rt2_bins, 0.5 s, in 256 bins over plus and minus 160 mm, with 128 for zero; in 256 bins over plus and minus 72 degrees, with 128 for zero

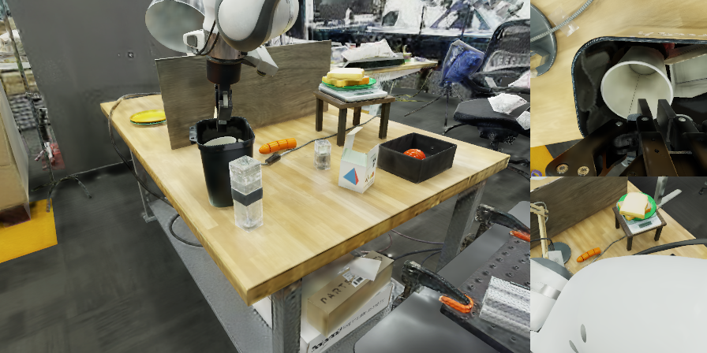R 673 216 173, 23 1 -97, -89 40 -21, 13. Camera 1 554 420, 73 -50 -46, -58 -82 -4

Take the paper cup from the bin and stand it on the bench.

0 132 129 100 125 138 128 213
